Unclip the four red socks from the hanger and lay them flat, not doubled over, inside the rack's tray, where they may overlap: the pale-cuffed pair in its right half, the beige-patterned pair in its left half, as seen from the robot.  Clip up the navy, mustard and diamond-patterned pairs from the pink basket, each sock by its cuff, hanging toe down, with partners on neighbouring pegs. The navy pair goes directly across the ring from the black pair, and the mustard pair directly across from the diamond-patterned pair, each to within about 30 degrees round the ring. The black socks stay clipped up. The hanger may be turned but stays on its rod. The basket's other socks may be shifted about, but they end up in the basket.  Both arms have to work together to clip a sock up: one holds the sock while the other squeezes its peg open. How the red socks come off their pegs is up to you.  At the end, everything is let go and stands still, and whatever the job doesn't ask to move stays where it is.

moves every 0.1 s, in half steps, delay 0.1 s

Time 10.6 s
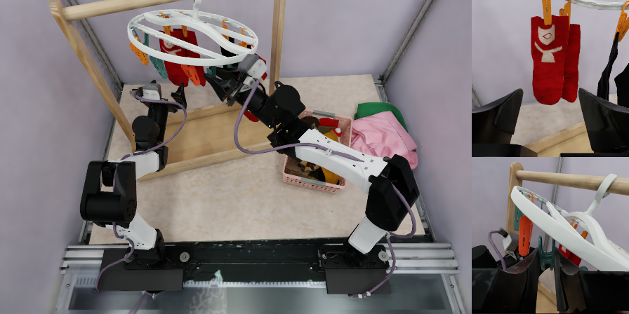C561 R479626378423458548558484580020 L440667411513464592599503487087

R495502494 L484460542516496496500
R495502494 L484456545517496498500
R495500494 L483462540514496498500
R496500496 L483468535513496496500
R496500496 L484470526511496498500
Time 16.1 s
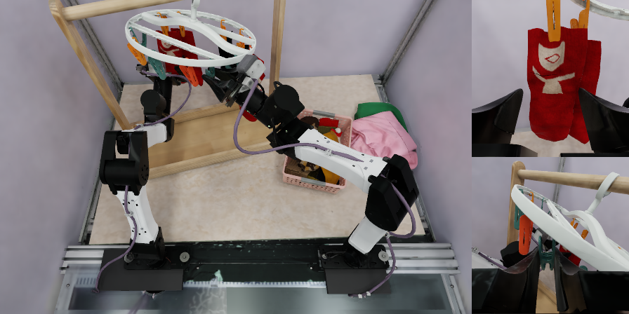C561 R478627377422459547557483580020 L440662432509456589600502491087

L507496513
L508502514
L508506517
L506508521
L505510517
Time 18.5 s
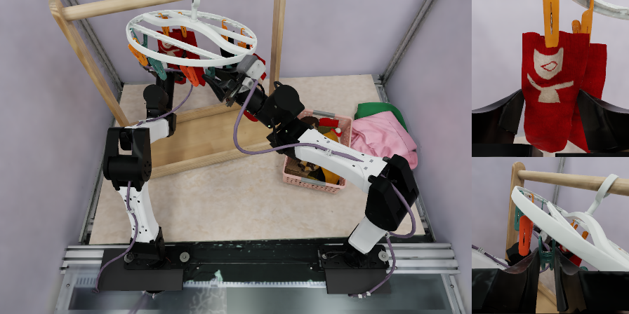C561 R478626377422458547557482580020 L442662436509455589600502490080

L504554499488500484490
R500504500 L501562499485500484490
R499508501 L497566500484500482490
R499510501 L496570501484500482490
R499510501 L496574501482500484490
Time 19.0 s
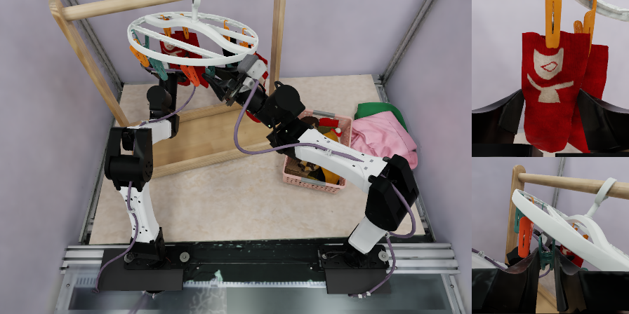C561 R478625377422457546557482580020 L444664436507456590599496490080

R499512501 L494578503481500485490
R497514503 L494584503479500487490
R497514503494500497490 L494588505479500487490
R497516503494500497490 L493590507476498486490
R497516503494500497490 L493588507478498488490
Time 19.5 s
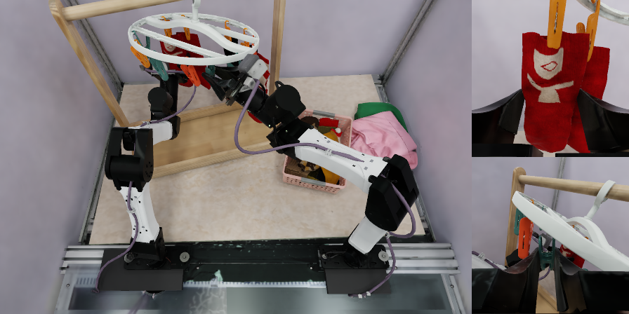C561 R478624377423456546557482580020 L444664435506456590599491488080

R497516503494500497490 L491588508478498491490
R497516503494500497490 L491588508478498494490
R497516503494500497490 L491588508478498494490
R497516503494500497490 L491588508478498494490
R497516503494500497490 L491586508477498496490
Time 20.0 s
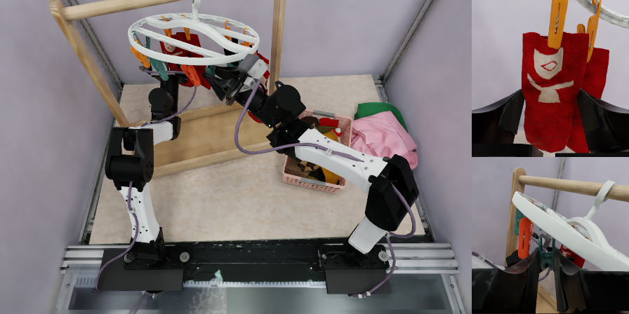C561 R478624377423456545557482580020 L445664435505455589599488488080

R497518503495500494490 L494580511476498498490
R494526505493500493490 L495572513477498499490
R493530507492500491490 L494564511479498501490
R494528508493500493490 L495548510484498501490
R501504504 L499464499510500502490
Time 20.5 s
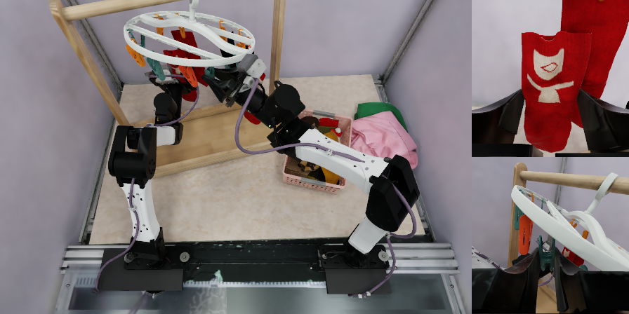C561 R477628377420462546555485582020 L445689437504479598599485493080

R507486502508504503490 L499396493531502498490
R510478502511506506490 L500384492534502498490
R510478502511506506490 L500386492534502498490
R508478500508504506490 L499392490534502498490
R507482502507504504490 L497414491528500498490
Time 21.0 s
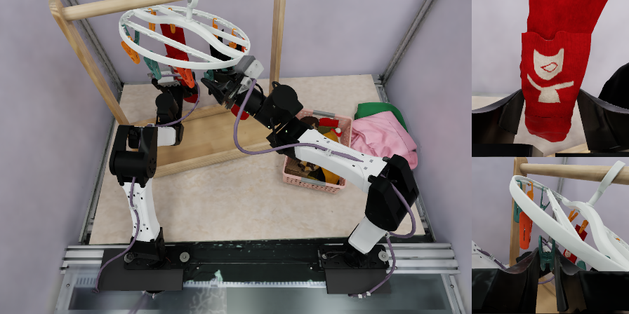C561 R477629377420462546555485582020 L445685437504476597599484493080

R508480503507506504490 L499444493521500499490
R508486503504504504490 L499482496508500500490
R507490504 L500510500
R507492504 L500520503
R505496506 L500522503494502503490
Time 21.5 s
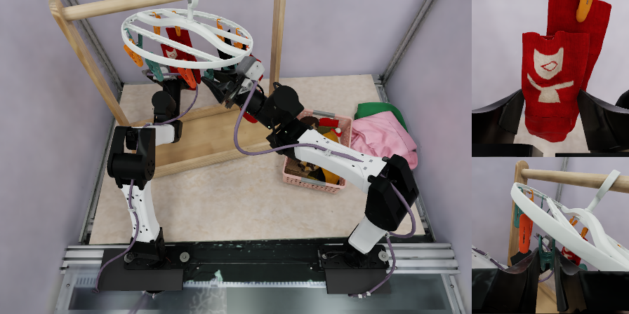C561 R477627376421459545555483582020 L444673436503463593598484491080

R505498506 L500522503494502503490
R504498504 L500522503494500503490
R504496504 L503522503493500501490
R504496504 L504520502
R504496504 L504520502
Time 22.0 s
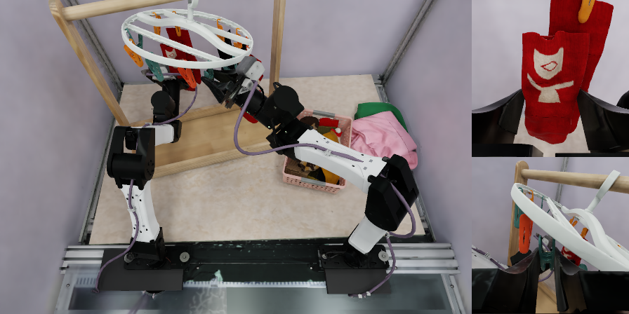C561 R477627376421459545555483582020 L444673436503463593598484490080

R504498504 L504520502
R503498503 L504520502
R503498503 L504518502
R503498503 L504516502
R503498503 L503512500
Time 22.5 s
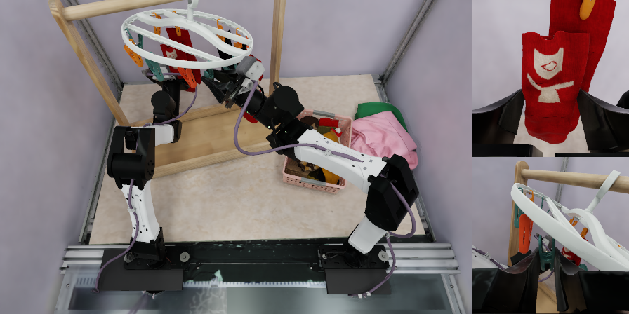C561 R477627376421459545555483582020 L444674436503465594598484491080

R503498503 L503508500
R503496503 L500504500
R503498503
R503498503
R503498503
hold
R503498503 L480502478499504501490
L459504456496510504490
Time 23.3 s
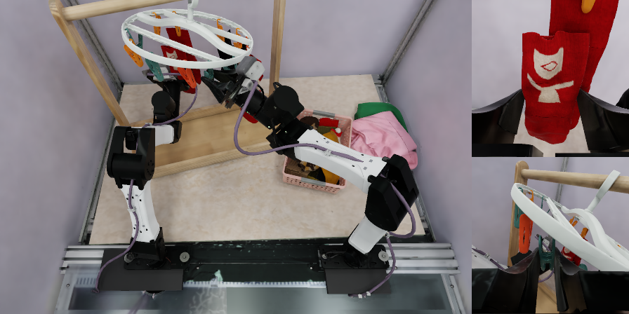C561 R477627376421459545555483582020 L444676436503466594598485491080

L447502435494514505490
L451464445504512502490
L460434436510514502490
L475436430508520500490
L475458414503522500490
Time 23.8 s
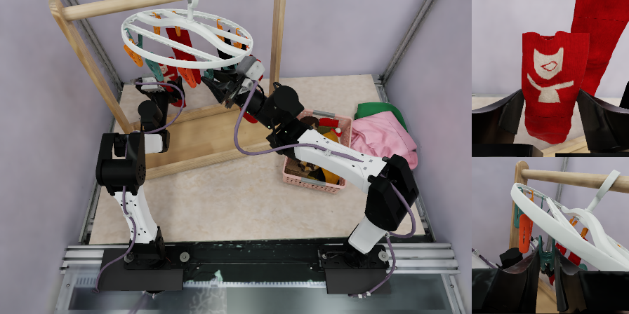C561 R477627376421459545555483582020 L435682427508475596599488489080

L477462434504518499490
L481464433503516500490
L491472426500518500490
L490480408497520503490
L488472429500516500490
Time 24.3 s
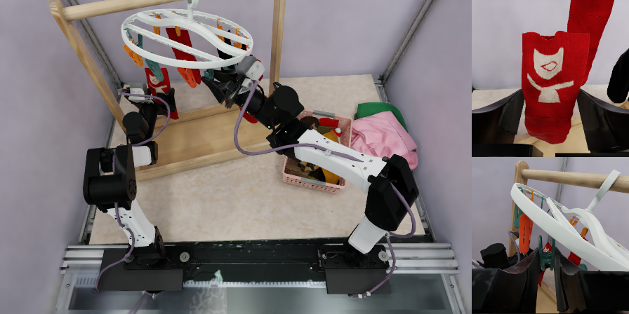C561 R477627376421459545555483582020 L430682413516479596598489482080

L490470430501516501490
L494482426499516501490
L492498409493516501490
L492490428496514501490
L488484432499514501490
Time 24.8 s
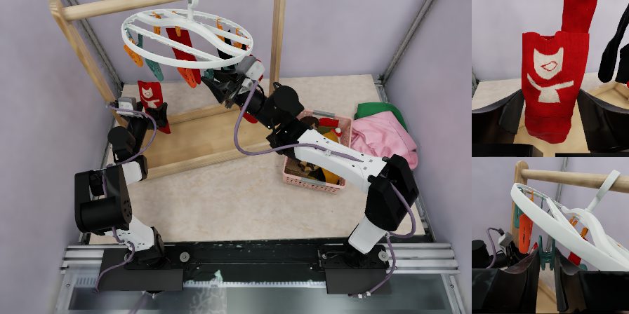C561 R477627376421459545555483582020 L425681398522482596597491476080

L485490429497516503490
L477504414491516503490
L484498433493514501490
L485494434494516503490
L482500434493518504490
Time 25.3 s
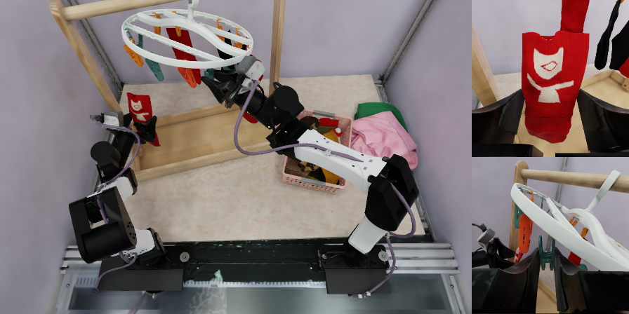C561 R477627376421459545555483582020 L420680385526484595596495472080

L467512421487518504490
L477506437491516503490
L484506436491520503490
L487512430490522501490
L472514417489520502490
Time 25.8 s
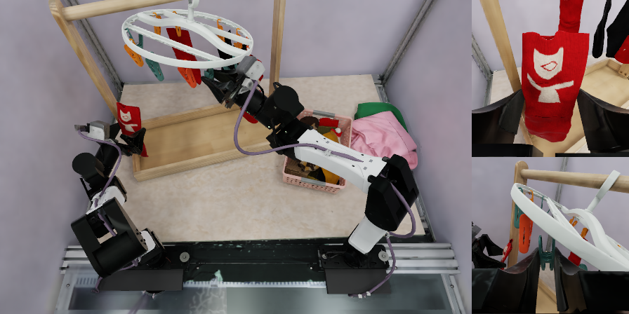C561 R477627376421459545555483581020 L412681373533489594594498466080

L480506434491516503490
L492506433493522504490
L495508428494524505490
L484510419493522507490
L493536449490516507490
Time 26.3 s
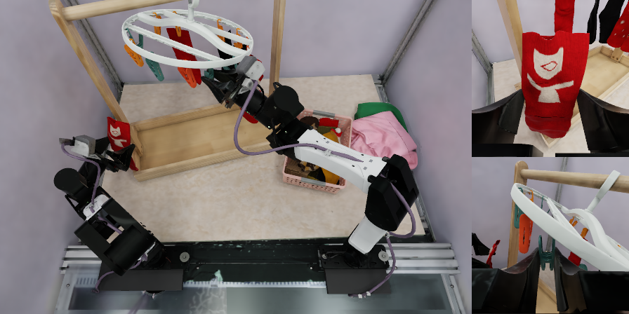C561 R477627376421459545555483581020 L405682361538493592592500462080

L522560485487516507490
L535556503490514504490
L542552527489510502490
L541546547487506501490
L536536554487502501490
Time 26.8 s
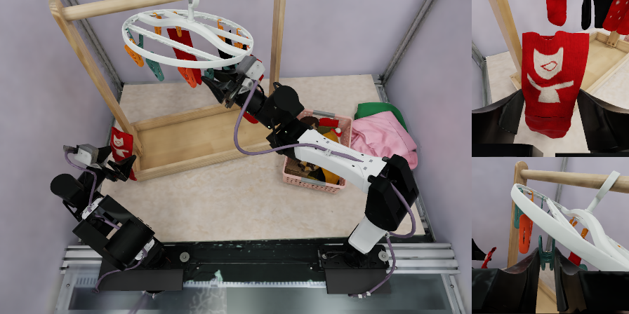C561 R477627376421459545556483581020 L407690359546499589589502455080

L536530565487500504490
L525524570487496507490
L520520569487496507490
L527528570483500508490
L530532570480502508490
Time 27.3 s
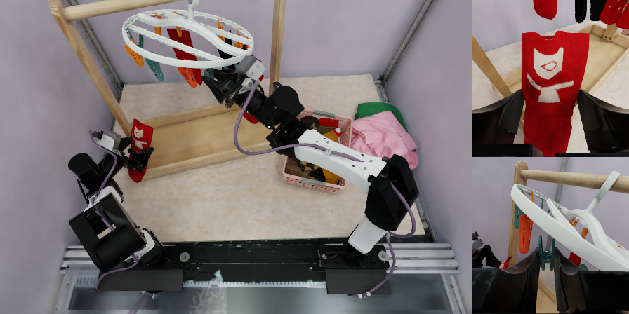C561 R477627376421459545556483581020 L418696371551507586586500448080

L529530566481502509490
L535536566477504513490
L536540562473506517490
L532536558474506519490
L539542556470508520490
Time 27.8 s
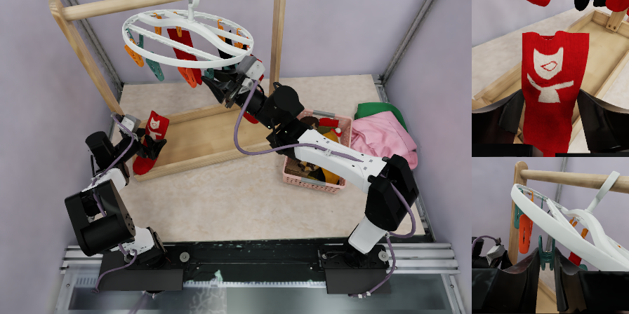C561 R477627376421459545556483581020 L426701382555520581582500443080

L538552552465508521490
L534548545467508520490
L533556538465510524490
L529564528462510530490
L532572525458512534490
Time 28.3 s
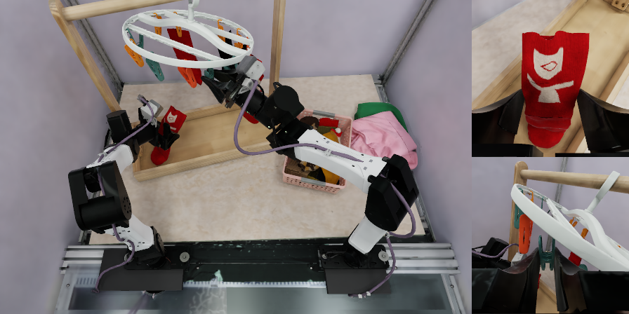C561 R477627376421459545556483581020 L435710393557543570577500437080

L535578522456514535490
L525578512455512537490
L514576503453508538490
L506570497455506540490
L503566492455506540490
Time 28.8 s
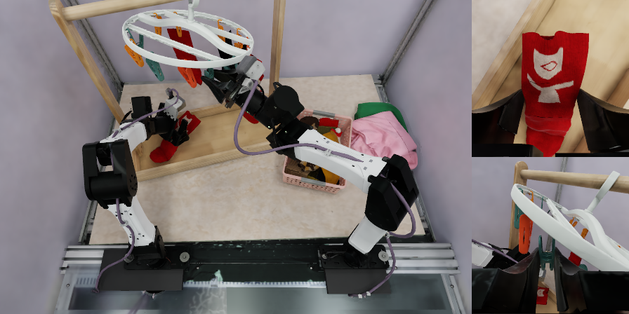C561 R477627376421459545556483581020 L441722398552567553572500430080

L500568489461504534490
L499568487468500527490
L495548486478498518490
L493524490487498509490
L496500498494498505514
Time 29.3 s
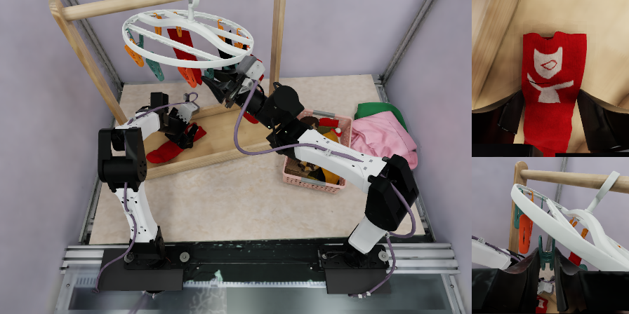C561 R477627376421459545556483581020 L442735397540584537570498429080

L497498500497500503508
L499498501496500501507
hold
hold
hold
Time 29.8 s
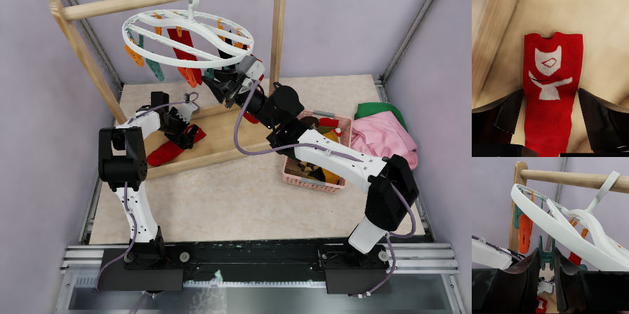C561 R477627376421459545556483581020 L442734397539585536570498429086

hold
L495454491512500489500
L488408487523500478500
L492384500536494471500
L499364520551490469500
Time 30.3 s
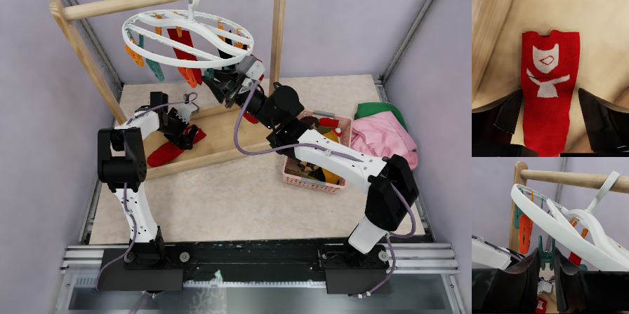C561 R477627376421459545556483581020 L441732395541584537570497429086

L510368546559484469500
L521388554558482468500
L522398559556480466500
L519394561559478467500
L519380564562478467500
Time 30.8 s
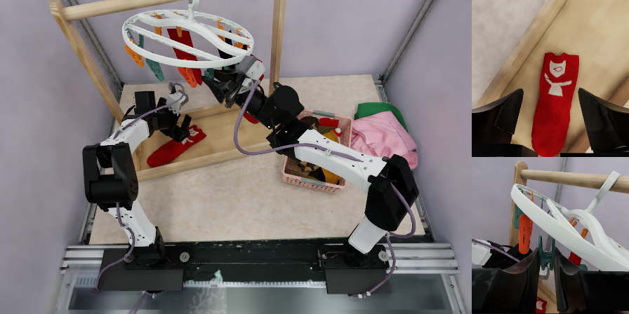C561 R477627376421459545556483581020 L442715401546563563578506438086

L520368566568478467500
L520362566568478467500
L516360564569478468500
L516360561568476470500
L514358558570474470500
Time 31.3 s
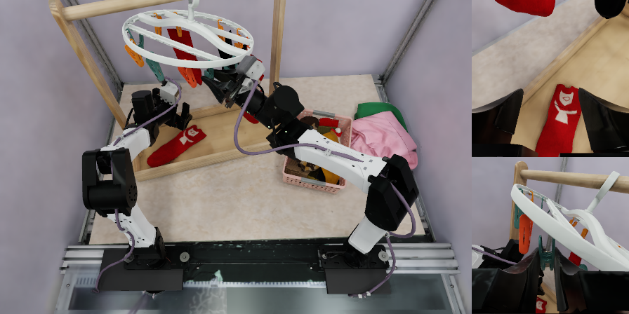C561 R477627376421459545556483581020 L444702411543535583586510451086

L511358556570474470500
L507362551569472468500
L505368550566472468500
L503380547563472468500
L501384545562472467500
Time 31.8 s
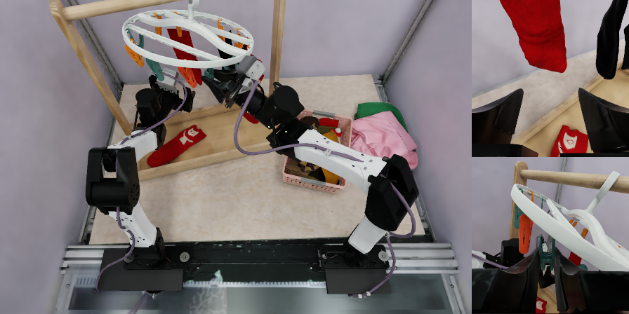C561 R477627376421459545556483581020 L447686420535504593593512464086

L500374544565472467500
L497358544569472468500
L496348539573472467500
L491372522557478474500
L486404502543486479500
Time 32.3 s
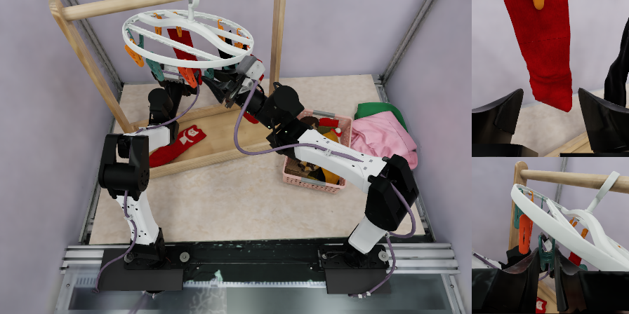C561 R477627376421459545556483581020 L450674431521474594598508480086

L483432488529492484500
L485444487522494488500
L489454488517496489500
L490460490516498491500
L493462490514498492500
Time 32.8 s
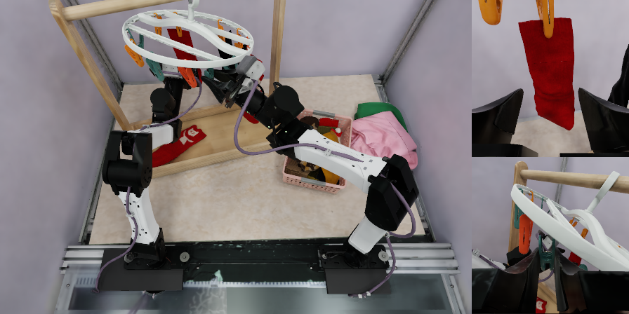C561 R477627376421459545556483581020 L449667432515464592599505486086

L496470490511500495500
L499480493507500496500
L499488496
L500494497
hold
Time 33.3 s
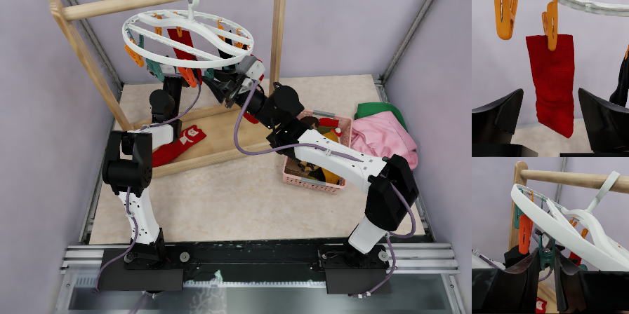C561 R477627376421459545556483581020 L449664431513458590599502487086

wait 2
L504506510
L508510517
L508512523
L509522527
L510536526494500503500
L510540526491500503500
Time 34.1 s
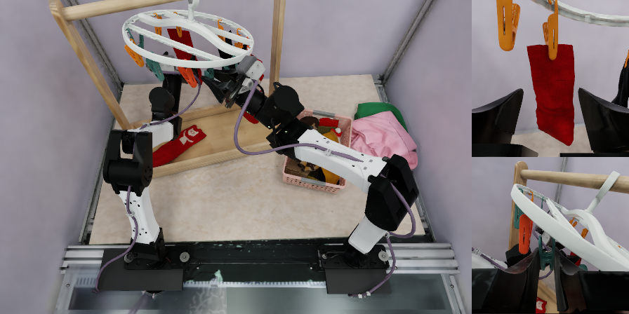C561 R477627376421459545556483581020 L449662433513456589599502487086

L510534526494500503500
L510526529
L512528530494500503500
L509534524491500503500
L509536519491500503500
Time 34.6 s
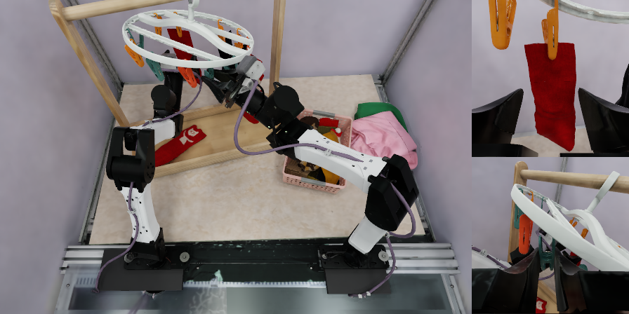C561 R477627376421459545556483581020 L450662436513455588599502487086

L508536514490500504500
L508536514490500504500
L508536514490500504500
L508536514490500504500
L507534513491500503500
L504528510491500503500
L500514506
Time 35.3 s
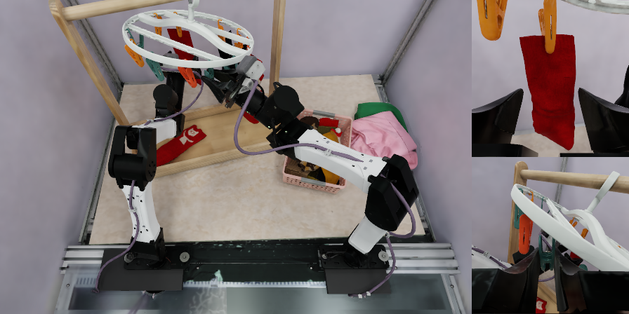C561 R477627376421459545556483581020 L451666437513458590599502486086

L499500501
L499492499
L499492499
L499492499
L499492499
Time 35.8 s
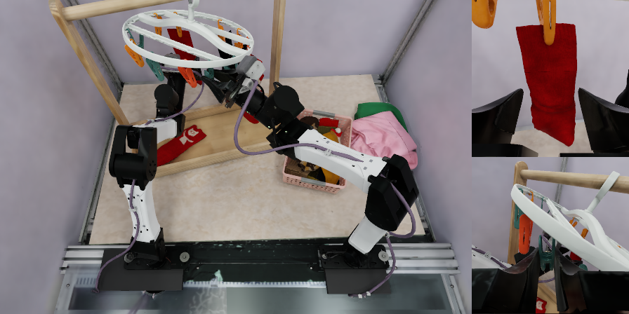C561 R477627376421459545556483581020 L451667438513460591599502486086

L499494499
L499494499
L499494499
L499494499
L499494499
L503494506
L504492513
L505492517
L505506517
L506526519
L506538521493500501500
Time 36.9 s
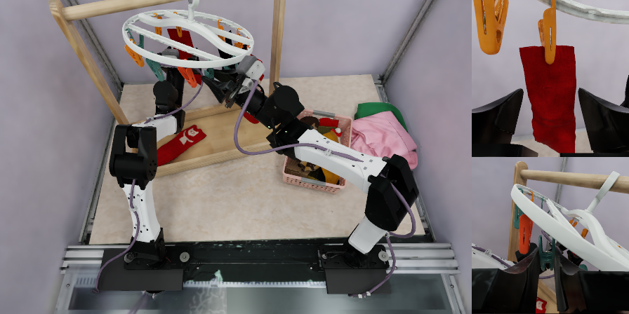C561 R477627376421459545556483581020 L451661439513455589599502487086

L506538524493502501500
L506534524493502501500
L505528517493502501500
L505522511493502501500
L504520507494502500490
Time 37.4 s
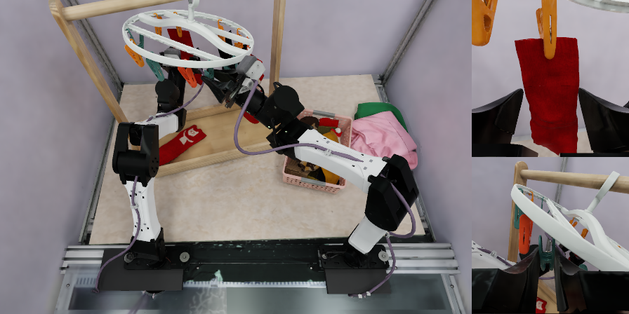C561 R477627376421459545556483581020 L451663442513456589599502487086

L504522507494502500490
L503522506494502500481
L504522504494502500481
L504522504494502500481
L503522506494500500490
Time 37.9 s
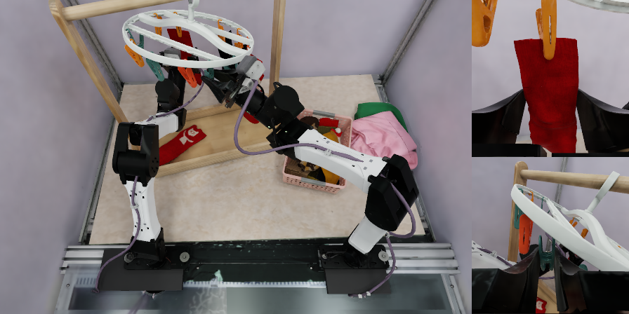C561 R477627376421459545556483581020 L451663442513456589599502487075

L503520506494500500490
L501520504494500500490
L503518503
L500518503
L500518503
L500516503
L500516503
L500516503
L499514501
L499514501
L499514501
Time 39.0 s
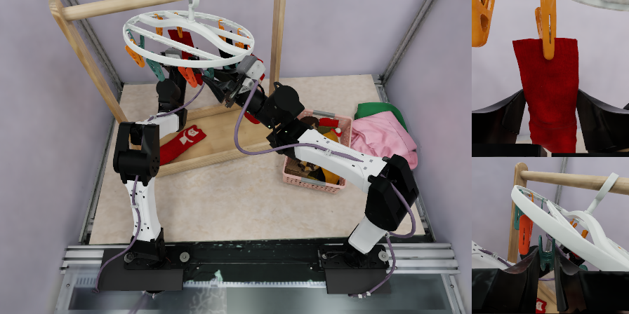C561 R477626376421458545556483581020 L452664442513457589599502486074

L499512501
L499512501
L500512503
L501512501
L501512501
L500512500
L499510501
R500504500 L499508501
R497506500 L499504501
R499506501 L499504501
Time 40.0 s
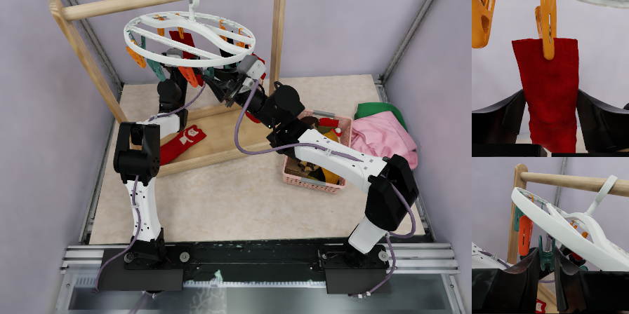C561 R478626376421458545556483581020 L453665442514457589599502486074

R499506501 L503524500495500494490
R499506501 L506542500489502488490
R499506501 L506554500486502483490
R499510501 L503552503486500485490
R496514501 L500558506484498485490
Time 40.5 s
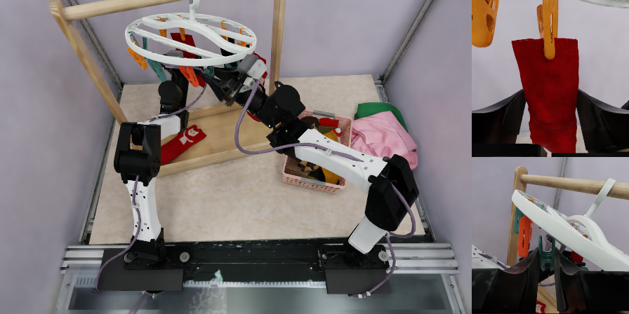C561 R478625376422457545556483581020 L454666441514457589599499484074

R497514503 L496564507482496487490
R497514503 L497570508479496487490
R497514503 L497576508478496488490
R497514503 L497582511476498489490
R497514503 L497586511476498489490
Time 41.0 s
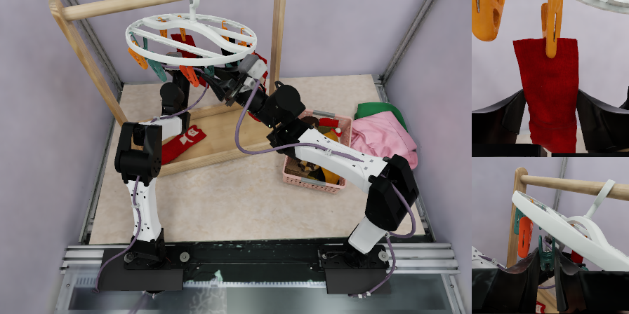C561 R478624376422456545556483581020 L455666441512457589598492483074

R497516503 L495592513475498491490
R496516501 L495592513473496492490
L497514503496498493490
R502488496504500504490 L499420496522498491490
R503482494505500506490 L499378493536498491490
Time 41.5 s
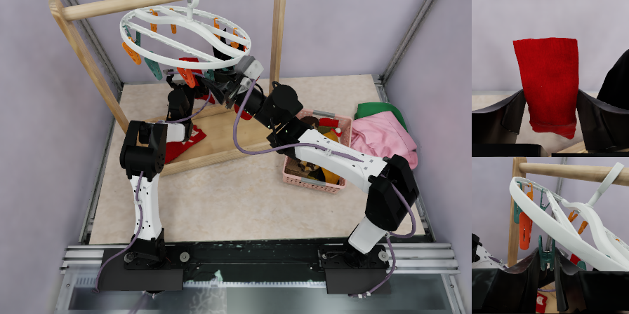C561 R477629377420462547555484582020 L454695443510485598598487488074

R503482494505500506490 L500374494538500491490
R503482494505500506490 L499372493538500491490
R503482494505500506490 L499372493538500491490
R502486496504500504490 L500374494538500491490
R503490497 L500376494537500493490
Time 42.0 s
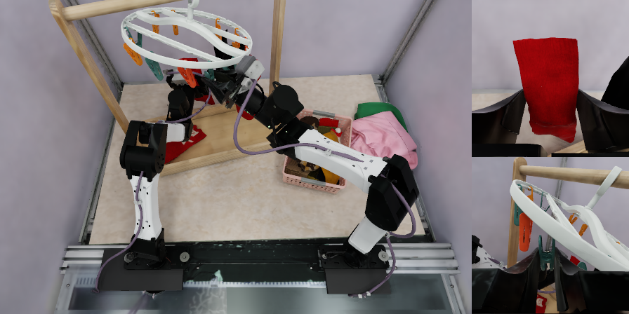C561 R477628377421460546556483581020 L454695443509484598598486488074

R501494499 L497384494536500494490
L499406493528500495490
L499442493520500498490
L500482497509500497490
L500510500
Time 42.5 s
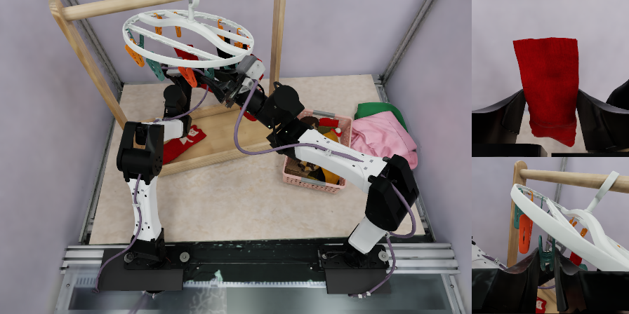C561 R478627376421459546556483581020 L454677442508467594598485486074

L500520503
L500524503
L501524504
L501524504
L501524504
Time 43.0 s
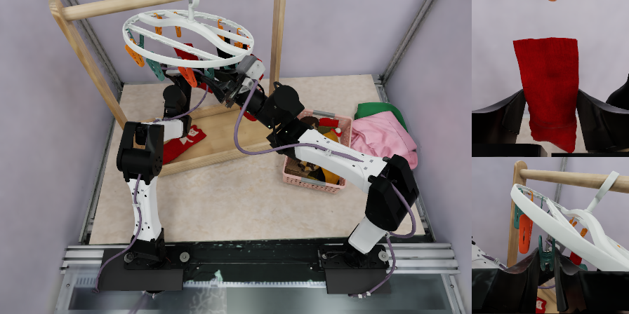C561 R478627376421459546556483581020 L454677442508467594598485486074

L500524503
L500524503
L501522504
L487522477493502504490
L470520451491506505490
L457514425491508508490
L463474434500508506490
L458430432510510505490
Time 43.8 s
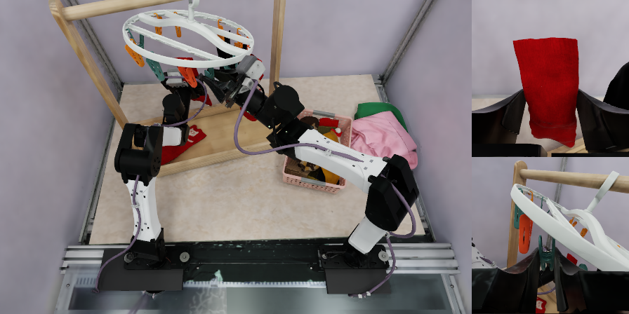C561 R478627376421459546556483581020 L451690436510479597598486487074

L464420427513512505490
L463444411507516507490
L470454430505514506490
L470456430507514507490
L471462425505516506490
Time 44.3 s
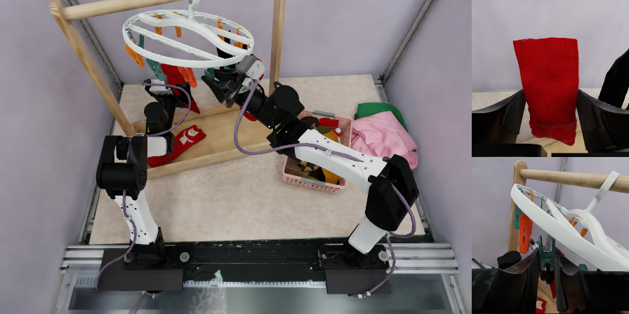C561 R478627376421459546556483581020 L442684424513479597598488484074

L466472411501516507490
L473466430504514507490
L473462430504514507490
L477474426500516508490
L469490411494518508490
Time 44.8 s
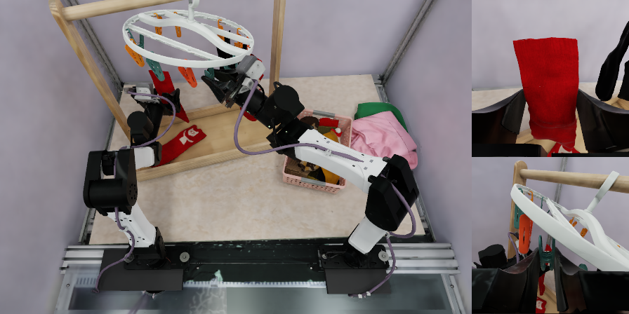C561 R478627376421459546556483581020 L435681411519480596597491478074

L475490430496514507490
L477490428496516507490
L480498426494518508490
L470508413488518508490
L477502428493514507490
